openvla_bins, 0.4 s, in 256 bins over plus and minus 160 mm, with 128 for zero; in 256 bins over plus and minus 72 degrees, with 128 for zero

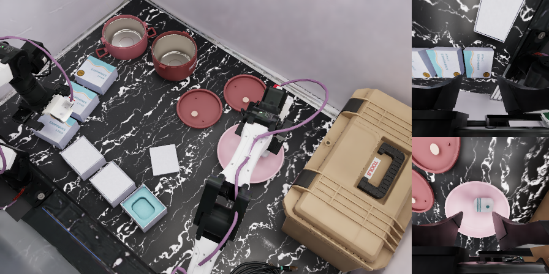R 152 9 1196, 14 4 99, 88 45 -15, 75. L -450 -63 1164, 24 56 79, -47 78 -41, 91. Camera 1131, 3 -45 -89

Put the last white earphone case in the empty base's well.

130 128 129 127 129 129 206 128 128 128 128 128 128 255
